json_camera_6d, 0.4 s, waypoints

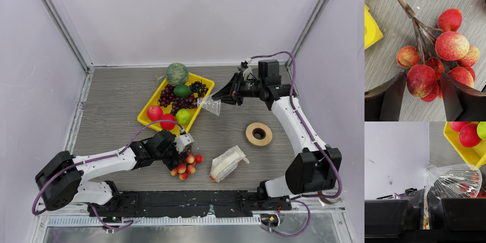R 124 -91 807, -85 -9 51, 42 47 78, 5. L -22 149 939, 60 8 79, 50 74 -45, 49. Camera 952, -3 -50 -86
{"right": {"position": [0.124, -0.091, 0.807], "rotation": [0.308, -0.880, 0.363, 0.419, 0.467, 0.779], "gripper": 0.005}, "left": {"position": [-0.022, 0.149, 0.939], "rotation": [0.624, -0.667, -0.406, 0.498, 0.741, -0.450], "gripper": 0.049}}

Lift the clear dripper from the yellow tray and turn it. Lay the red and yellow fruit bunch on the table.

{"right": {"position": [0.124, -0.090, 0.810], "rotation": [0.308, -0.880, 0.362, 0.426, 0.468, 0.774], "gripper": 0.000}, "left": {"position": [-0.025, 0.152, 0.945], "rotation": [0.620, -0.678, -0.395, 0.517, 0.732, -0.444], "gripper": 0.048}}
